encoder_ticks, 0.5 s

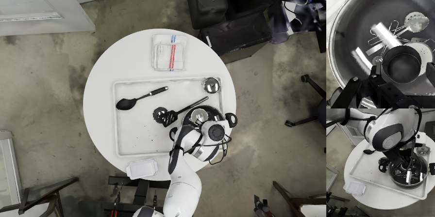R joints -27 55 -2 -86 2 144 1, 625 -342 158, 3 -3 -100, 50 87 -1, 66. Camera 650 -115 1526, 4 0 -100, 8 -100 0
1745,2673,2021,1068,2074,3685,2062,66

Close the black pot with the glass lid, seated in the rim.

1739,2674,2026,1073,2074,3674,2061,5
